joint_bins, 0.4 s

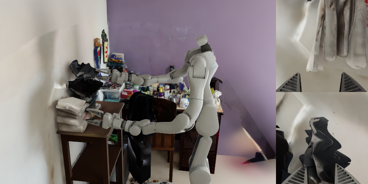R joints -53 -43 -34 -106 -54 -15 -5, 605 -119 341, 91 35 21, -24 4 97, 45. L joints 68 30 29 -88 57 20 25, 567 225 154, 98 -7 17, 17 -1 -99, 70. Base. Camera -11 1712 887, 15 -93 -34, -99 -16 0

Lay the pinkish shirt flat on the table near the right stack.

127 126 129 128 129 130 127 0 125 123 130 131 130 132 128 149 128 128 128
